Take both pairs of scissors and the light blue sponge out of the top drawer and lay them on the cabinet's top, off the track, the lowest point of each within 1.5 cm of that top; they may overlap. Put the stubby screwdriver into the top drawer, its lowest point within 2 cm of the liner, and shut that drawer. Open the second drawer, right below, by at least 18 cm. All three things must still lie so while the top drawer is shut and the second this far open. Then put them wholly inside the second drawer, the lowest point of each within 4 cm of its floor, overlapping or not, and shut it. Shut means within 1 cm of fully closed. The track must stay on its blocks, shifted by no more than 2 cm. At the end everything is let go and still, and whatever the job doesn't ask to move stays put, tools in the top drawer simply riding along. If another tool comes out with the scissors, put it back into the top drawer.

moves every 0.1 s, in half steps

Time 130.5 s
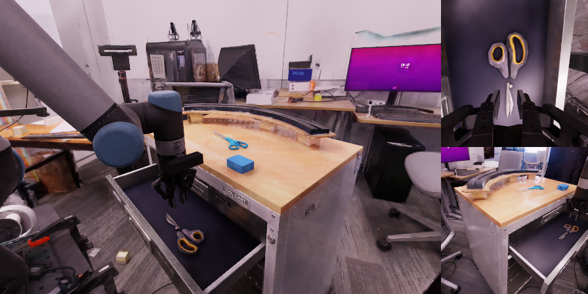C523 R465593379499600500424499436024

R535358465
R539362466
R543364468
R566390487500500500508
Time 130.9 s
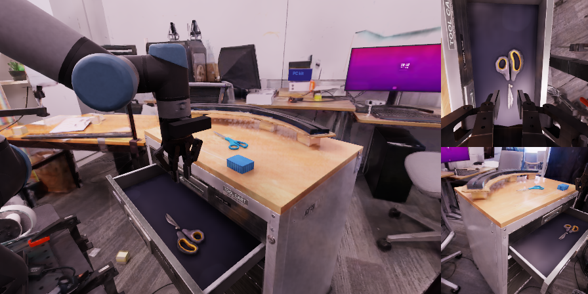C523 R473569373499600500424499436025

R586416505500500500508
R613454528500500500518
R628472539500500498512
R632486547500500498524
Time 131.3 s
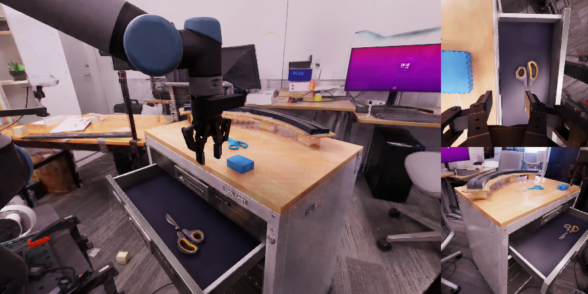C523 R490560377499600500423499436043

R626488545500498500515
R595492534500498500512
R569494525
R531496513
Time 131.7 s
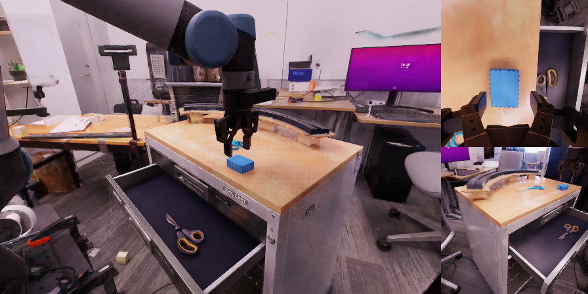C523 R510558384500600500424500435058

R512498506
hold
hold
R498518502
R496534502
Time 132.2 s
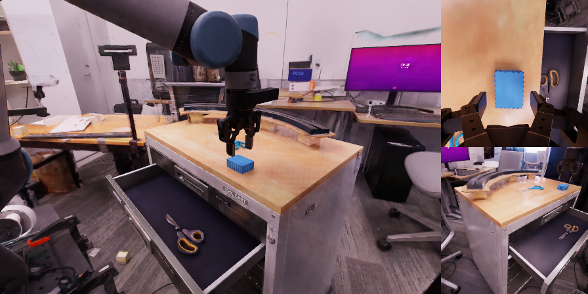C523 R510560384500600500424500435058

R496546502
R498546500
R500540500
R498532500
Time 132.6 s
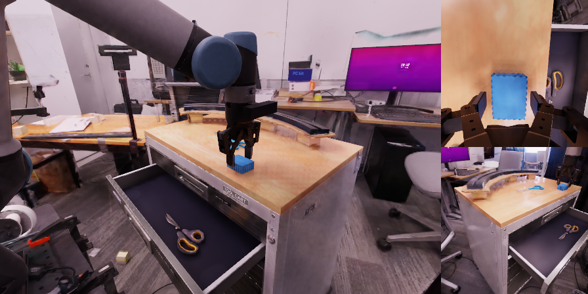C523 R510567385500600500424500435058

R498518500
R498510500
R500502498500500500460
R500500498500500500460
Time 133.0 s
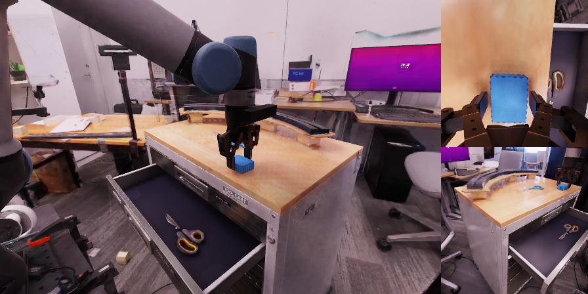C523 R510568385500600500424500435047

R500498500500500500460
R500498500500500500461
R500498500500500500466
R500498500500500500466
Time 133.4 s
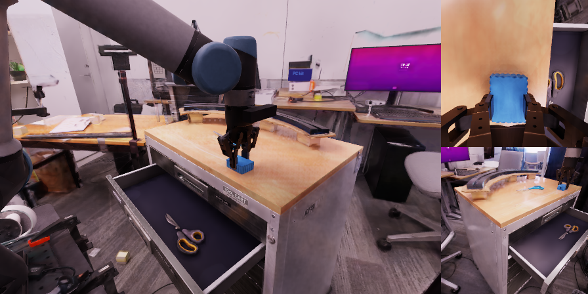C523 R510568385500600500424500435034

R498476496500500500466
R496456494
R473456467
R452470444
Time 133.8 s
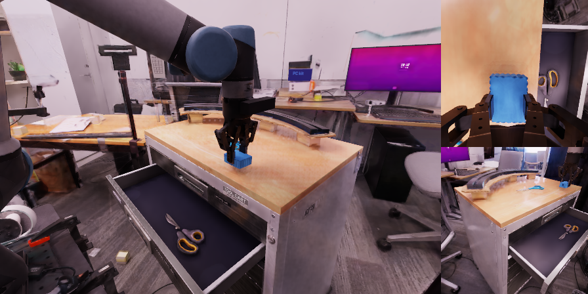C523 R507563382499600500424499435034

R422486407
R408490392
R410506390
R420520401
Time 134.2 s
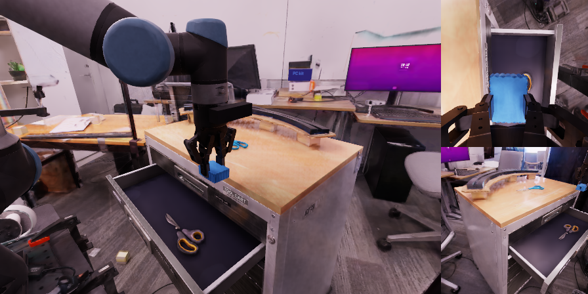C523 R491563363499600500424499435034

R455566430
R480604451
R505640472
R511650476
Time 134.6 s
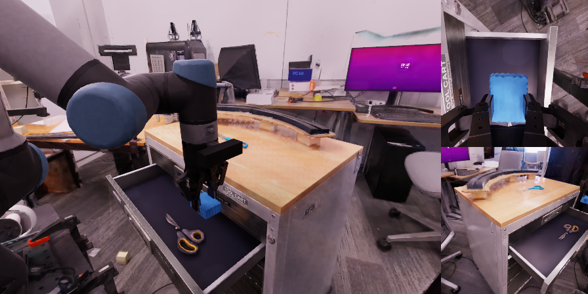C523 R487582355500600500424500435034

R513658481
R513660483
R506644490
R502628494
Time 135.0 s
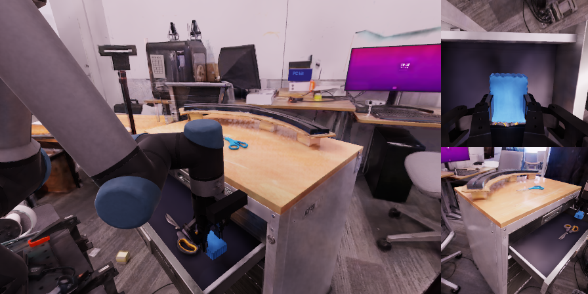C523 R490610352500600500424500435034

R498588498
R498558498
R498524498500502500524
R498512498500502500524
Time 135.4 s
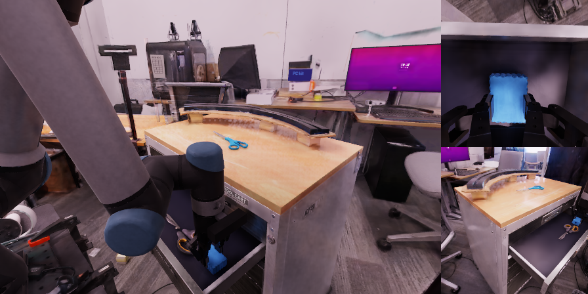C523 R489620352500600500424500435038

R500504498500500500524
R500502498500500502516
hold
hold
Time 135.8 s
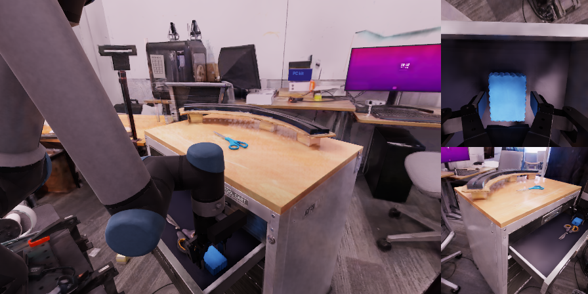C523 R489620352499600500424500435058

hold
hold
R500474500
R500450500
R489410514
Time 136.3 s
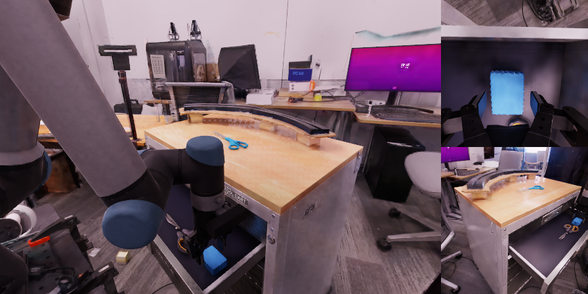C523 R489615352499600500424499435058

R477390529
R460370550
R452366560
R447364566
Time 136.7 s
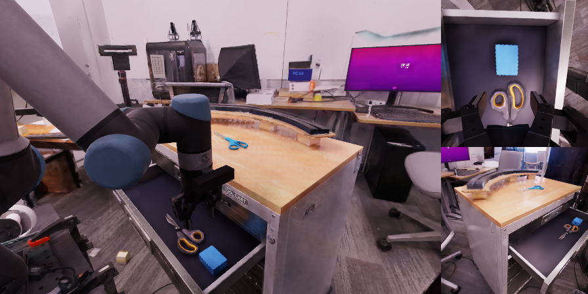C523 R483595359499600500424499435058

R449364566
R451366568
R453366570
R479392587
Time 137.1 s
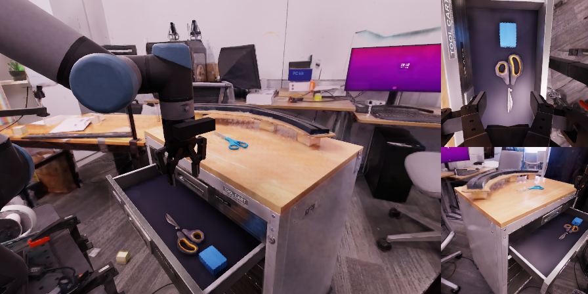C523 R473569373499600500424499435058

R506418602
R543456622500500498492
R561476632500500498492
R574492639500500500488
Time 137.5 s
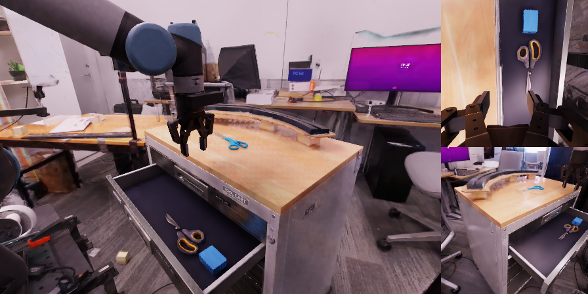C523 R480561394500600500424500436049

R574492639500500500495
R574492639500500500491
R574492637500500500495
R571494633500498502489
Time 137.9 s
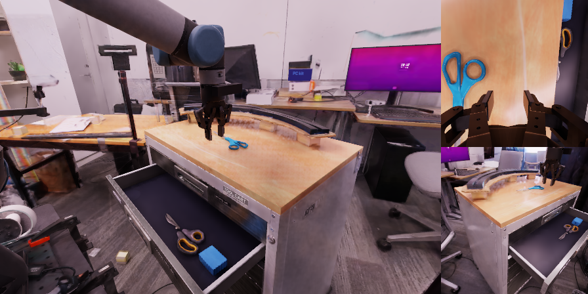C523 R494559419500600500424500436040

R569494631500498502493
R554496602500500500494
R537498577
R515500535
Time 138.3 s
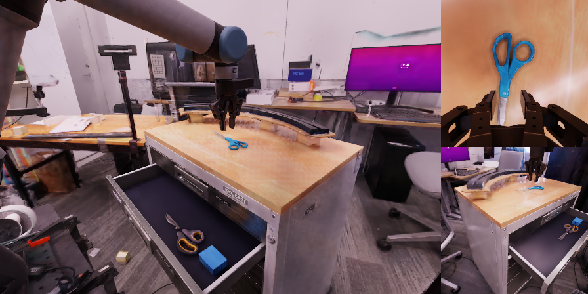C523 R504558436500600500423500436033

R505500518
hold
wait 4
R498520502500504500500
R498538502500508500500
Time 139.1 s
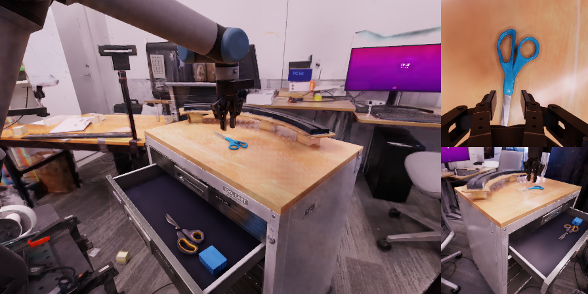C523 R504560438500600500423500437033

R498552502500508500500
R498554500
R498546500
R498534498
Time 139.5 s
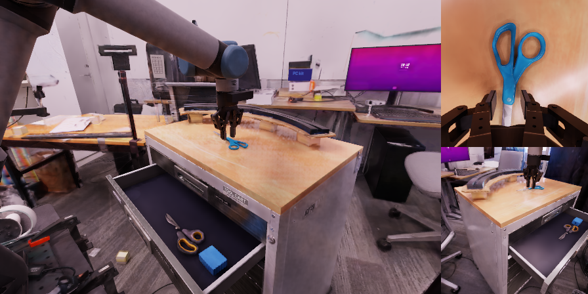C523 R504568438500600500421500439033

R498518498
R498510498
R498504498
hold
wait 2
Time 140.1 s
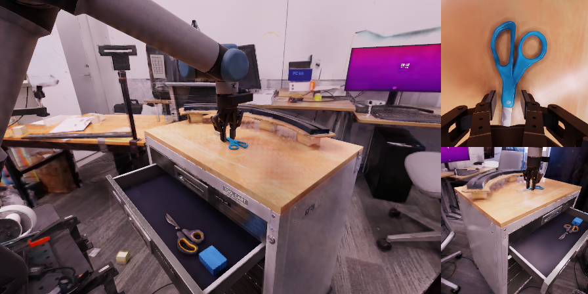C523 R504570438500600500421500439033

R500500500500500500467
R500498500500500500467
R500498500500500500470
R500500500500500500483
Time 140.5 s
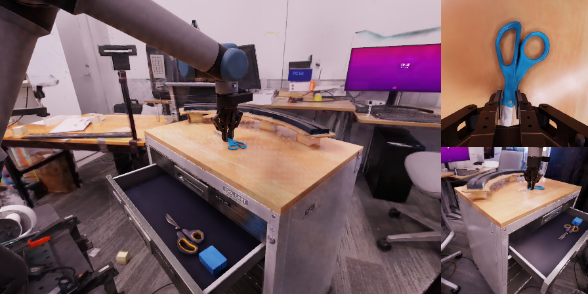C523 R504569438500600500421500439017

R500500500500500500483
R500510500500500500483
R500510500
R498508498
R500524500
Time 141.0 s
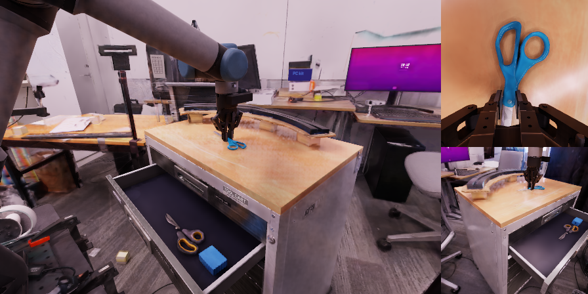C523 R503569438500600500421500439017

R500518500
R500522500
R498522498
R496524498
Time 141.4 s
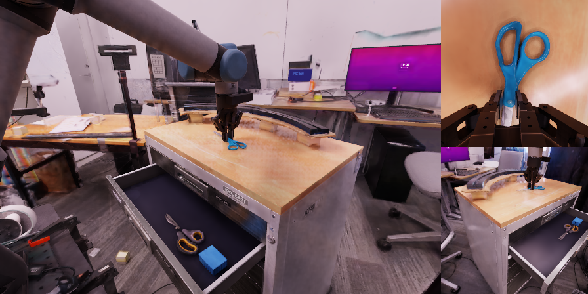C523 R504569438501600501421501439017

R500516500
R498530500
R500516500
R504520502
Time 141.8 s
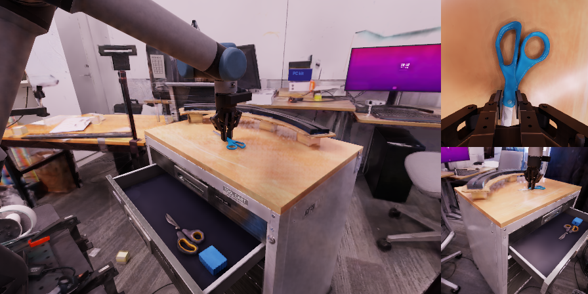C523 R503569437500600500421500439017

R506522504
R504518504
R502506500
R500476498
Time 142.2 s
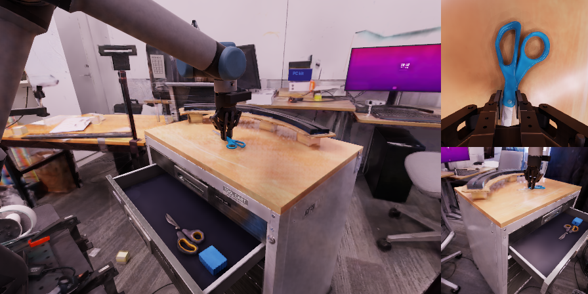C523 R503569437500600500421500438017

R500500500
R500500500
R500516500
hold
